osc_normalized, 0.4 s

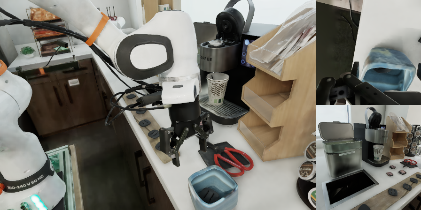R 408 -234 106, -3 -25 -97, 99 15 -7, 84. Camera 206 -551 478, 32 81 -49, 91 -42 -9

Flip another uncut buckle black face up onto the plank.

[-0.068, 0.460, -0.033, -0.431, -0.023, -0.189, -1.00]
